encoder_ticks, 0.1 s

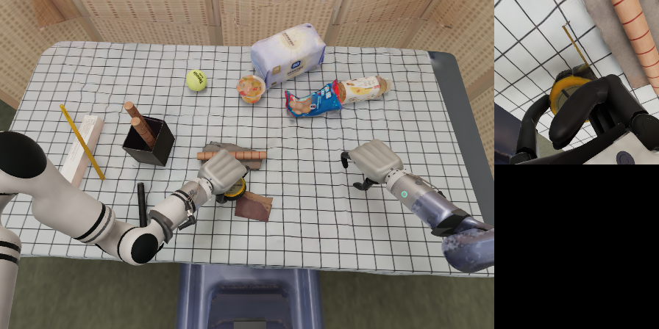R joints 53 -68 -20 -100 -57 61 -6, 369 -262 86, -10 26 -96, 93 37 0, 44, tips -9 87 125, -20 125 145, -22 77 84, -37 81 73, -51 82 59. L joints -72 -90 7 -105 35 64 46, 338 50 70, -15 -21 -96, 81 -58 0, 72, tips -1 76 137, 14 141 149, 16 79 82, 31 83 70, 47 86 60. Camera 142 7 739, 36 1 -93, 1 -100 -1
2655,1269,1822,916,1395,2740,1984,44,-9,87,125,-20,125,145,-22,77,84,-37,81,73,-51,82,59,1234,1027,2128,851,2441,2774,2572,72,-1,76,137,14,141,149,16,79,82,31,83,70,47,86,60

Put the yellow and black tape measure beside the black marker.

2655,1269,1822,916,1395,2740,1984,50,-8,87,125,-20,125,145,-22,77,84,-37,81,73,-51,82,59,1281,1078,2169,863,2556,2733,2515,27,-1,76,137,14,141,149,16,79,82,31,83,70,47,86,60
